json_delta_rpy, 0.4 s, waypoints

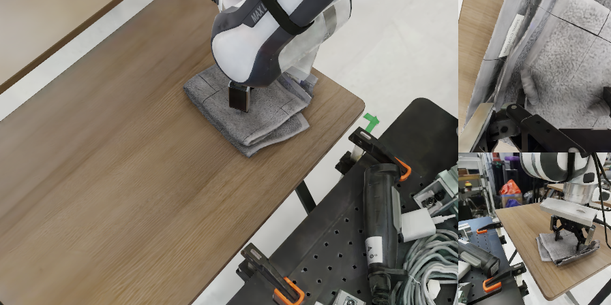R 555 -66 16, -1 0 -100, -43 90 0, 79. Camera 200 336 781, 34 -34 -88, -70 -71 0

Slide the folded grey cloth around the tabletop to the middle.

{"arm": {"position": {"x": -5.8, "y": 58.8, "z": 0.3}, "rotation": {"roll": -0.2, "pitch": -0.6, "yaw": 0.5}, "grip": 0.87}}
